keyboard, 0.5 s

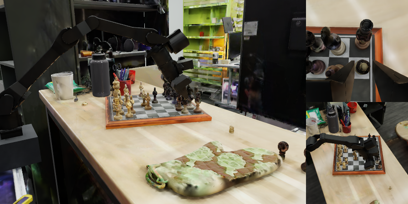R 111 234 887, 51 85 11, 21 0 -98, 22. Camera 324, 0 28 96, 100 1 0

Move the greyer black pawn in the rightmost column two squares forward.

> w1 q1 x22
